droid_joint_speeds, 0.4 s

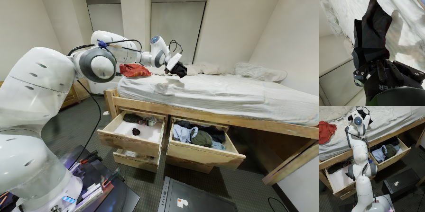R joints -3 38 -5 -60 3 153 -70, 915 -107 105, 82 -12 -57, -47 43 -77, 13. Camera 54 -431 201, 78 40 -48, 48 -87 6

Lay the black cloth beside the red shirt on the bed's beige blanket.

[-0.01, 0.06, 0.00, -0.03, -0.01, 0.10, 0.01, 0.40]
